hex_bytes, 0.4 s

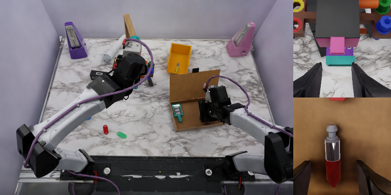R 295 915 425, -9 87 49, 98 0 19, 45. L -53 659 497, 6 46 89, 99 5 -10, 29. Camera 936, 1 87 50, 100 -1 0

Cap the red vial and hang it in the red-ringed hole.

8057F47FD800800800796800800800800800800A73
